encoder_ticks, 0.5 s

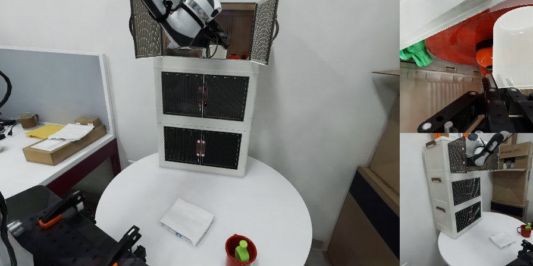R joints 4 35 -5 -78 -57 164 70, 895 4 632, 82 -28 -50, 35 94 4, 8. Camera 9 -373 618, 80 44 -40, 50 -87 4
2093,2445,1988,1160,1402,3910,2848,8

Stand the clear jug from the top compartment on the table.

2077,2447,2005,1163,1423,3915,2819,0
